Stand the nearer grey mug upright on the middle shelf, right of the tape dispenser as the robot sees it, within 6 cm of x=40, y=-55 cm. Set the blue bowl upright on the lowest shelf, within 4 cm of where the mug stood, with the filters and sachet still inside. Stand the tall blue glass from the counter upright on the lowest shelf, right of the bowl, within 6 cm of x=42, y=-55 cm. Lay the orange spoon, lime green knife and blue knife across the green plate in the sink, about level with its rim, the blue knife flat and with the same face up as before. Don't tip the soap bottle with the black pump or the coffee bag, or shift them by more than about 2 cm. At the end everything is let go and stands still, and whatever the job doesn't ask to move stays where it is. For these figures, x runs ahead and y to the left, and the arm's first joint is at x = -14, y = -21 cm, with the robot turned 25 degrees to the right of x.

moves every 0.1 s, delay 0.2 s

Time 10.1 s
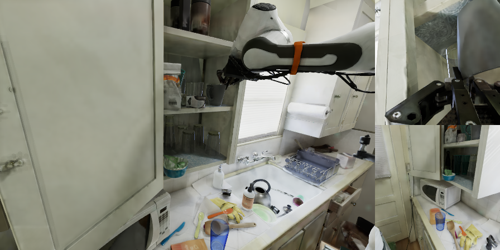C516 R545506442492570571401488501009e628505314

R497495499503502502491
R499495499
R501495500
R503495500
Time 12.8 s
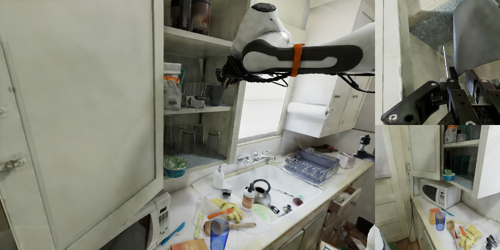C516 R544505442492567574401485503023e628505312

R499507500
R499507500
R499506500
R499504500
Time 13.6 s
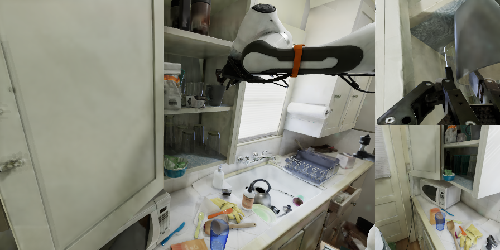C516 R544506442492567574401485503028e628505312

R500478463499498500500
R501477452498496500500
R497493449496492500500
R494510450495489499500
R489537454494485499500
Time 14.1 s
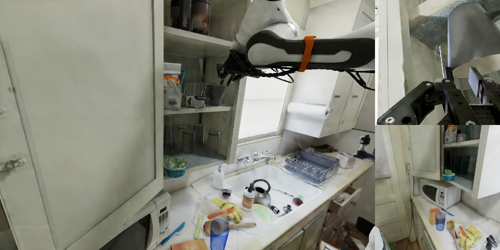C516 R543500433489567574401484500028e630505308

R486557457493482499500
R481570460494479499500
R480576462495478500500
R478578466495477500500
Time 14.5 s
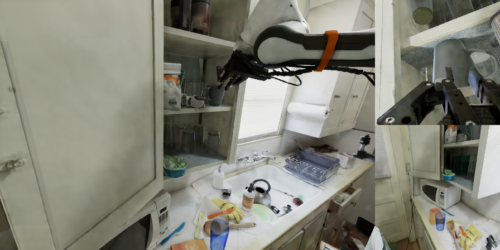C516 R538509420479572567402485486028e635505302

R477578468496476500500
R474577474497475501500
R471577479497475502500
R468576485498475502500
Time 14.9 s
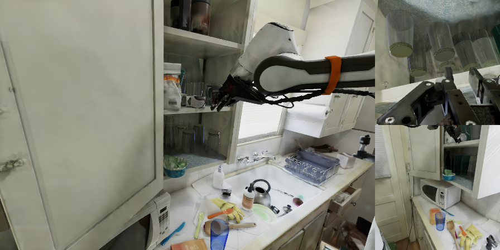C516 R529532411466575556408484465028e641506300

R465575491498475502500
R460574498499476502495
R456574503499478502495
R455569509500482502495
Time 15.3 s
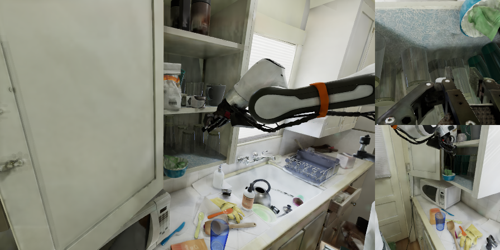C516 R520555406452577543420482443028e642505305

R454565512500485502500
R460551515501491501500
R465539516501494501500
R474519513502497501500
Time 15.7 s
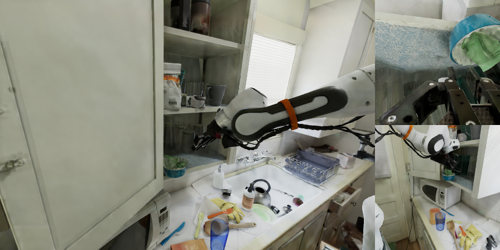C516 R509577407444577531432479430022e634504316

R482505510
R488496508
R492493506
R494493505
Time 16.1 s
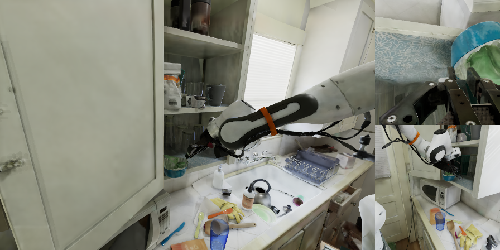C516 R503586409443577530434480427022e625505322

R494495504
R495497503
R496499502
R497500502
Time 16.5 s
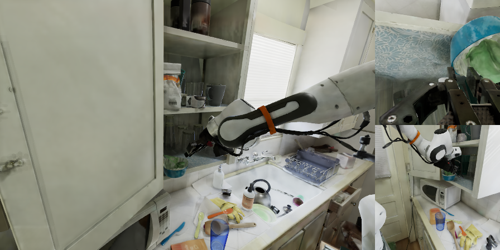C516 R502585410442576530435479427022e625505322

R498501501
hold
hold
hold
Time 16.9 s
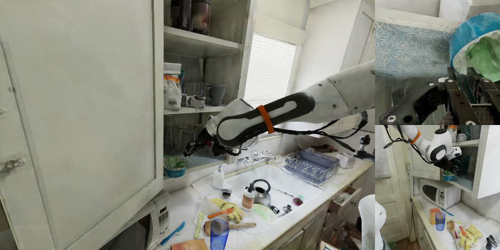C516 R501585410442576530435479427022e624505322

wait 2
R497509502
R493519505
R488527508
R484531511
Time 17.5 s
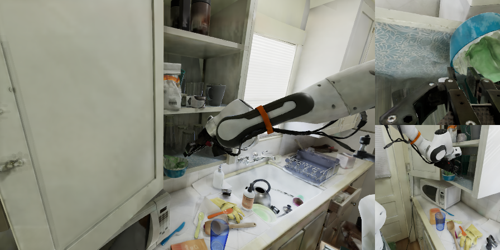C516 R501585411442575530435479427022e623506323

R483527511
R483522511
R488513509
R492506506
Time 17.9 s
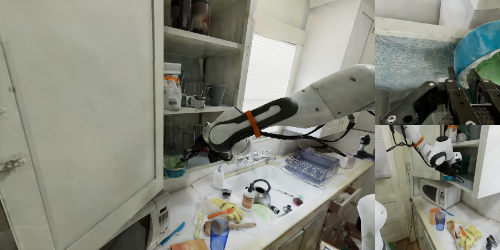C516 R497594412442576530435479427022e617507325

R496501503500500500478
R498498501500500500478
R499498501500500500481
R500499500500500500489
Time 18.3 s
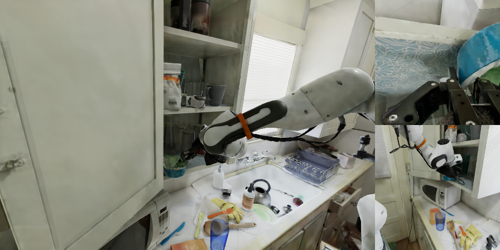C516 R495596414442576530435479427015e613508327

R500500500499500499490
R500500500500500499490
hold
hold
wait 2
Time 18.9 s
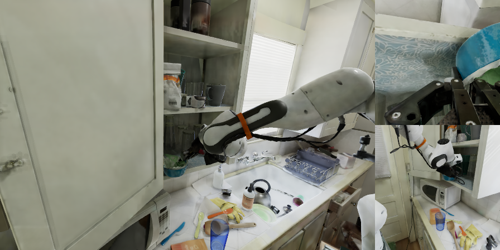C516 R495596414442576531435480427010e613508327

hold
hold
hold
hold
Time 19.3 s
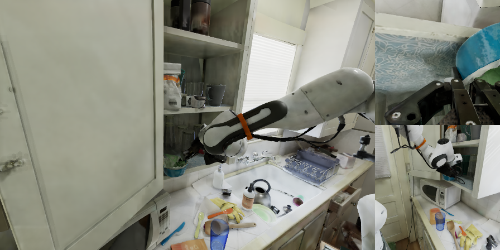C516 R495596414442576531435480427010e613508327

R502492505499501500490
R504483511499502500490
R508481524500507500490
R513481534500511501490
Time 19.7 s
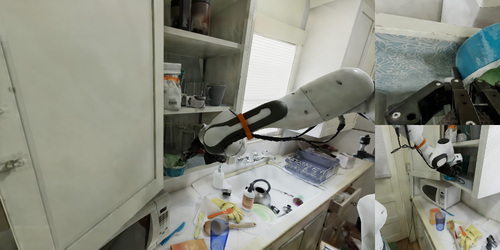C516 R495595415443576531434480427010e613508327

R517487542500515501490
R519494547499517501490
R516502546499517500490
R513508544499516500490
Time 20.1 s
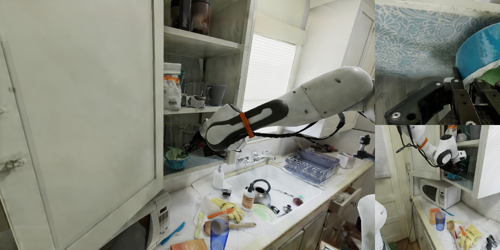C516 R498590425446576537427480435010e613508328

R507515532500511500490
R502518522500507501490
R498513512501504501490
R497506507501502502490
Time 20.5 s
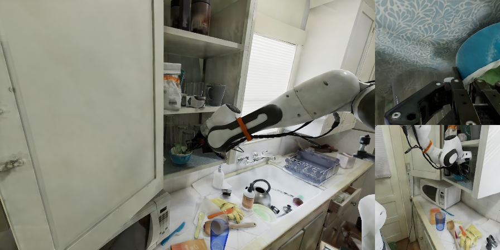C516 R503593436453577543418480447010e611510331

R498506505
R499506504
R499506504
R499506504
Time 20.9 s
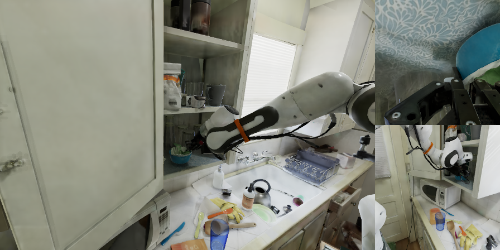C516 R503594437453577544417479448010e609510332

R499506504
R500506502
R500506501
R501506500
R501506500
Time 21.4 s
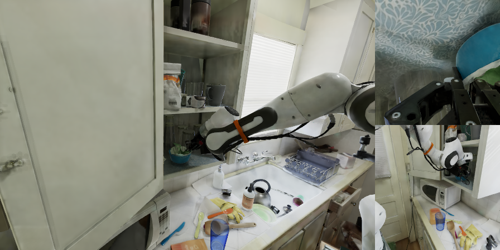C516 R503594438453575545417479449010e609511332

R501506500
R501506500
R501506500
R501506500
R501506500
R501506500
R501506500500499498518
R501506500500499498518
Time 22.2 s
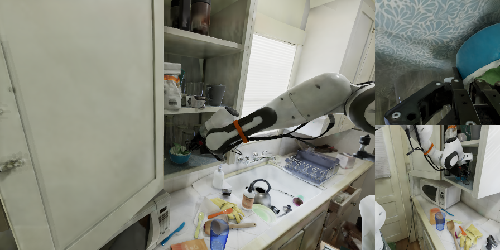C516 R502594438452575546417478449010e608511333

R501506500500499498518
R500499499501499499509
R499490498
R499486498
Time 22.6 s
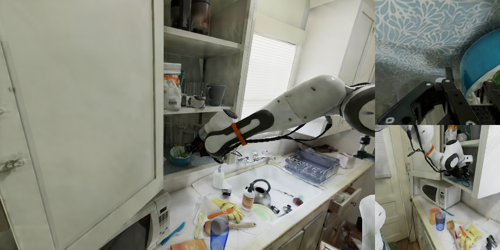C516 R503598439454577545416480450028e607511333

R500487497
R502491496
R503494496
R503498496
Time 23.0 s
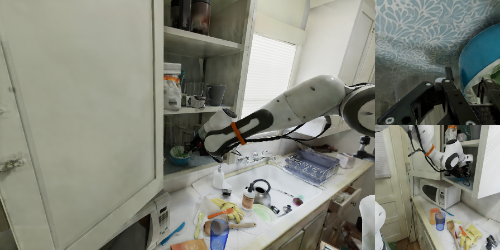C516 R502596439454576546417480449029e607512334

R504501496
R511493489
R517482483
R526474471498502500500
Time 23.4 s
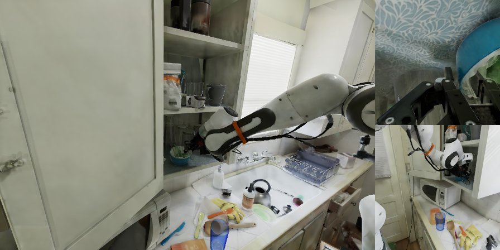C516 R502594439453575546417480448029e609511333

R534470460498503500500
R540483449497505499500
R544497442497506498500
R545518436496509497500
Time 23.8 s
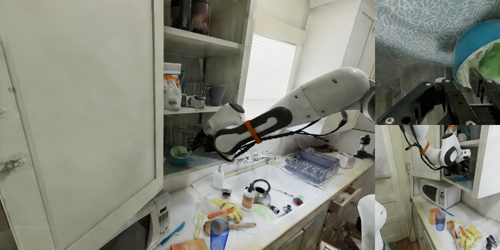C516 R508588433454575548416482448029e617508329

R545532434497510497500
R544542434497513496500
R544546437498515496500
R544548441499518496500
